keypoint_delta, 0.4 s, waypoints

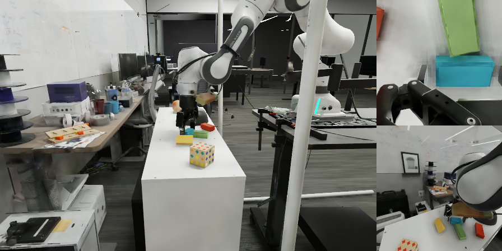R 0 311 892, 0 100 1, -47 0 -88, 89. Camera 321, 0 30 96, 100 -1 0

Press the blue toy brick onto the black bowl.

R501499500482500465520500536
